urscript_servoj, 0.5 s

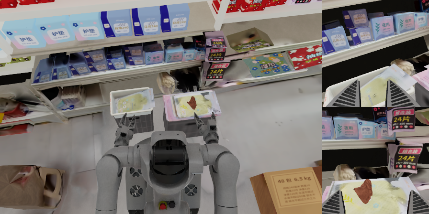R joints -126 2 9 -164 6 -21 5, 342 -261 686, 92 0 -39, 0 -100 1, 104. L joints 126 3 -8 -151 5 -1 -8, 343 213 680, 95 -15 -26, -20 -96 -19, 44. Camera -197 41 1818, 47 -2 -88, -3 -100 1
servoj([-2.1947, 0.0311, 0.1514, -2.8646, 0.0967, -0.3700, 0.0833]) # right
rq_move(33) # right
servoj([2.1991, 0.0609, -0.1319, -2.6390, 0.0907, -0.0231, -0.1476]) # left
rq_move(162) # left

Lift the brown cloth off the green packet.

servoj([-1.9863, -0.0235, 0.1118, -2.8478, 0.0778, -0.6467, 0.0621]) # right
rq_move(31) # right
servoj([1.9300, 0.3311, -0.1329, -2.2947, 0.4591, -0.4106, -0.1683]) # left
rq_move(212) # left
